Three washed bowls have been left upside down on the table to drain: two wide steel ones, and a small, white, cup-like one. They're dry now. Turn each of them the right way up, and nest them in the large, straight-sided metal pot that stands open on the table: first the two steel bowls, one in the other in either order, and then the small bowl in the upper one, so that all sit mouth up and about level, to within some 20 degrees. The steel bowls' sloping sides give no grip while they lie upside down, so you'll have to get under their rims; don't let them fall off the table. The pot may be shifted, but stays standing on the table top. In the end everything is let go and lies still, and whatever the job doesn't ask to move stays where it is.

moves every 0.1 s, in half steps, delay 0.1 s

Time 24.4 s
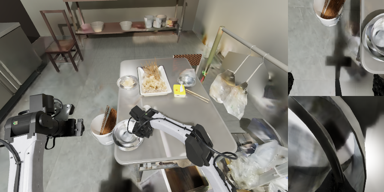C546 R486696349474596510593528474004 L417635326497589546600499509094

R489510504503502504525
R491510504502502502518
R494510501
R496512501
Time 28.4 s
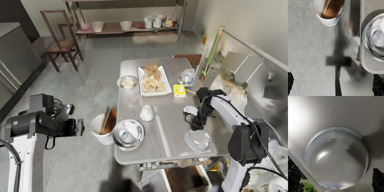C546 R574680359488599500540505592084 L417635326497589546600499509094

R551488459494468491500
R543488461496470491505
R537488460496472491505
R537488462496472491500
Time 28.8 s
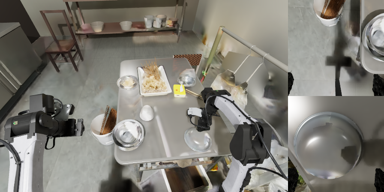C546 R579681358492600499526503597088 L417635326497589546600499509094

R536486466496476491500
R535486469498478492500
R531490470498472490506
R531492470500466490506
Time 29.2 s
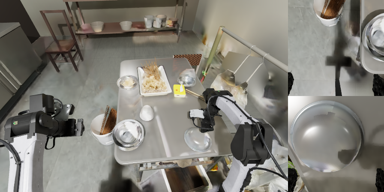C546 R583682358495600498515503599091 L417635326497589546600499509094

R528492474502464489500
R524488475502474491500
R520484478501484494500
R516482478499492494500
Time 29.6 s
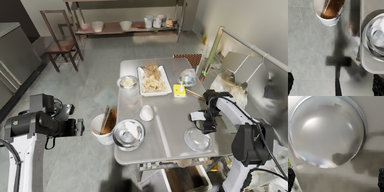C546 R585683357498600499501501600093 L417635326497589546600499509094

R514482477
R514482477
R512482477
R512484477
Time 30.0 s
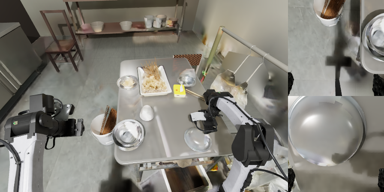C546 R585682358499600500500500600093 L417635326497589546600499509094

R508490476
R504498479494500499500
R501504484494500501500
R500506490
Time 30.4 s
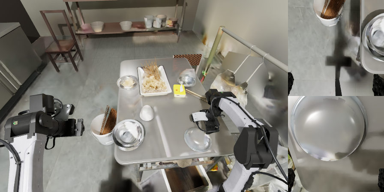C546 R586680355499600499499501600093 L417635326497589546600499509094

R499502496
hold
hold
hold
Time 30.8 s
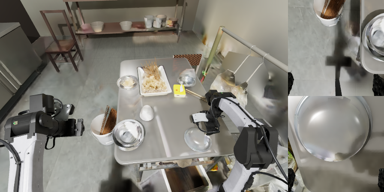C546 R587681354499600498499502600093 L417635326497589546600499509094

R526512507500496500500
R551528512498492500500
R564538516498488500500
R563558520500488500500
R556578528502486500500
